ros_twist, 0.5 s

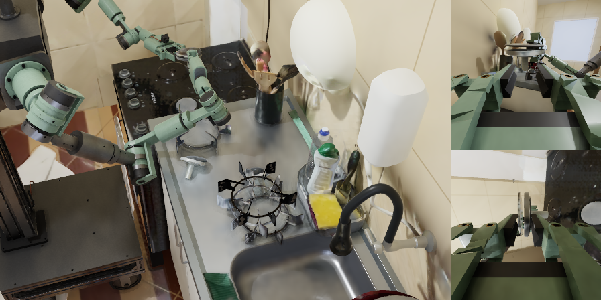R 501 -37 145, 7 95 -29, -3 -29 -96, 21. L 479 73 82, 29 -92 26, -96 -27 11, 32. Camera 147 -1614 1430, 20 65 -74, 96 -29 0

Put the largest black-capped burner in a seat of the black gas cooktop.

right_twist: {linear: {x: 0.002, y: -0.003, z: -0.001}, angular: {x: 0.00, y: 0.01, z: -0.01}}
right_gripper: {position: 0.000}
left_twist: {linear: {x: 0.036, y: -0.116, z: 0.043}, angular: {x: 0.01, y: 0.04, z: -0.02}}
left_gripper: {position: 0.032}
